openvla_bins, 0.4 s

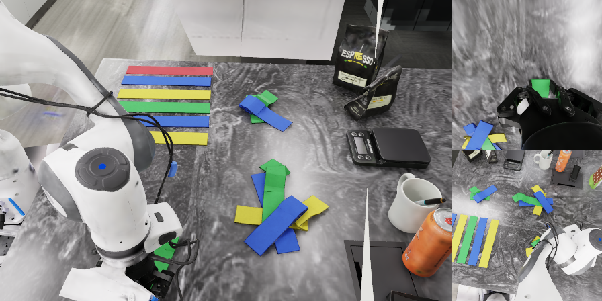R -160 272 721, -1 72 69, -96 -21 20, 49. Camera 711, 1 -72 -70

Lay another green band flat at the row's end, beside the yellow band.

130 88 107 128 129 129 27
